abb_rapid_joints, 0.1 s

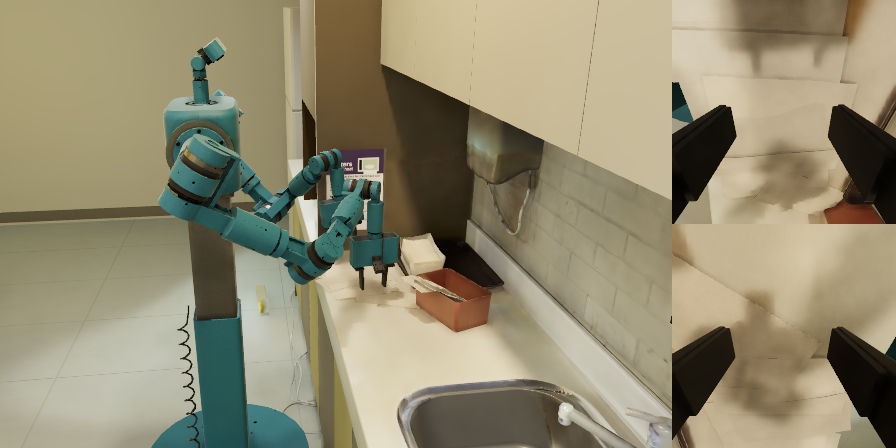R joints 148 -102 29 65 46 -103 -36, 477 -100 70, 0 2 -100, -99 -16 0, 64. L joints 47 105 -48 -89 -16 125 -153, 434 167 106, 13 1 -99, 97 18 13, 61. Camera 125 -1769 884, 13 93 -34, 99 -14 0
T_ROB_R: MoveAbsJ [148.3,-101.9,28.9,65.3,46.2,-103.3,-35.7], vmax, fine, tool0;
T_ROB_R: g_MoveTo 63.9;
T_ROB_L: MoveAbsJ [46.6,105.4,-47.6,-88.8,-16.2,124.9,-152.9], vmax, fine, tool0;
T_ROB_L: g_MoveTo 61.3;

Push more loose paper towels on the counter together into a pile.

T_ROB_R: MoveAbsJ [148.4,-102.5,28.5,64.1,46.2,-102.7,-35.8], vmax, fine, tool0;
T_ROB_R: g_MoveTo 64.4;
T_ROB_L: MoveAbsJ [46.8,105.8,-48.5,-87.8,-14.6,126.0,-151.7], vmax, fine, tool0;
T_ROB_L: g_MoveTo 60.9;
